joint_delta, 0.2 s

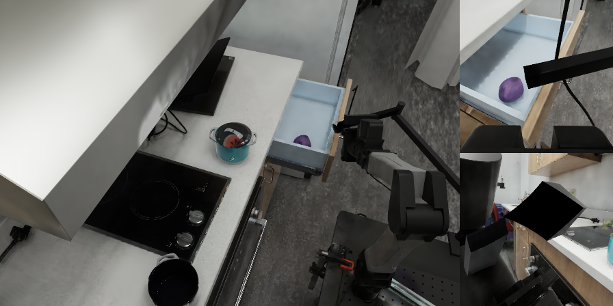R joints -56 86 50 2 -7 -2, 246 -329 -2, 56 -61 -56, -75 -66 -3, 5. Camera 68 515 883, 40 -52 -75, -79 -61 0

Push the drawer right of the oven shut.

R402510385697323409499
